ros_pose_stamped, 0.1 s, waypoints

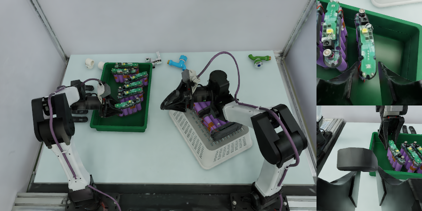R 313 19 213, -9 100 -1, 100 9 -2, 26. L 383 234 74, 20 -93 -32, -97 -23 7, 31. Camera -177 4 963, 54 6 -84, 2 -100 -6
right_pose: {position: {x: 0.3133, y: 0.0190, z: 0.2126}, orientation: {x: -0.482, y: -0.521, z: -0.470, w: 0.524}}
right_gripper: {position: 0.0257}
left_pose: {position: {x: 0.3825, y: 0.2340, z: 0.0744}, orientation: {x: 0.650, y: -0.487, z: 0.439, w: 0.384}}
left_gripper: {position: 0.0310}

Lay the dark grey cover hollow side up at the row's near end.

right_pose: {position: {x: 0.3129, y: 0.0186, z: 0.2126}, orientation: {x: -0.480, y: -0.521, z: -0.474, w: 0.522}}
right_gripper: {position: 0.0000}
left_pose: {position: {x: 0.3720, y: 0.2638, z: 0.1544}, orientation: {x: 0.667, y: -0.511, z: 0.430, w: 0.331}}
left_gripper: {position: 0.0349}
